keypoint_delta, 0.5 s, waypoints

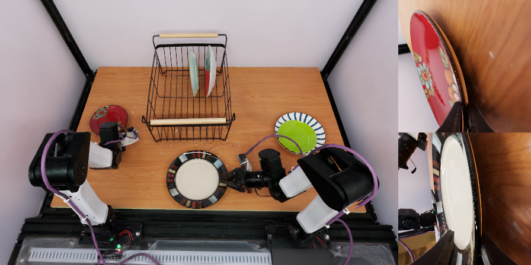R 77 821 299, -91 40 10, 40 92 -3, 19. L -362 834 505, -32 58 75, 22 82 -54, 4. Camera 851, -1 85 52, 100 1 0

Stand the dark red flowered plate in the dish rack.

R501503500500501503505508500 L498456506499491507502497502
